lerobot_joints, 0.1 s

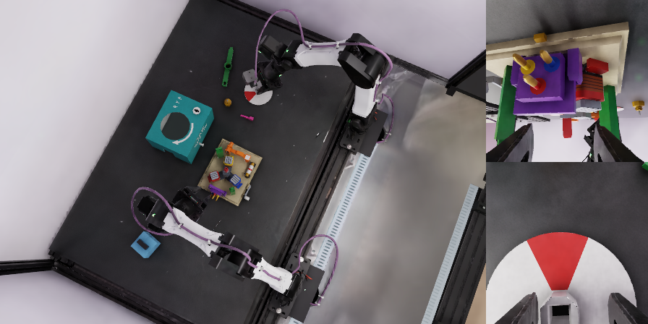R joints -5 105 60 -24 -24 -49, 389 -275 31, 36 37 -86, 74 -67 3, 40. L joints -3 128 105 -79 43 -71, 382 167 94, -20 -68 -70, 96 -28 1, 35. Camera 192 275 1369, 9 -20 -98, -90 -43 0
{"right_j1.pos": -5.2, "right_j2.pos": 104.7, "right_j3.pos": 59.6, "right_j4.pos": -23.8, "right_j5.pos": -23.7, "right_j6.pos": -49.3, "right_grip.pos": 46, "left_j1.pos": -2.8, "left_j2.pos": 128.2, "left_j3.pos": 104.6, "left_j4.pos": -79.1, "left_j5.pos": 43.5, "left_j6.pos": -71.5, "left_grip.pos": 41}

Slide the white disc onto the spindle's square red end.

{"right_j1.pos": -5.3, "right_j2.pos": 105.2, "right_j3.pos": 57.9, "right_j4.pos": -23.6, "right_j5.pos": -23.8, "right_j6.pos": -49.5, "right_grip.pos": 46, "left_j1.pos": -2.8, "left_j2.pos": 128.2, "left_j3.pos": 104.6, "left_j4.pos": -79.1, "left_j5.pos": 43.5, "left_j6.pos": -71.5, "left_grip.pos": 41}
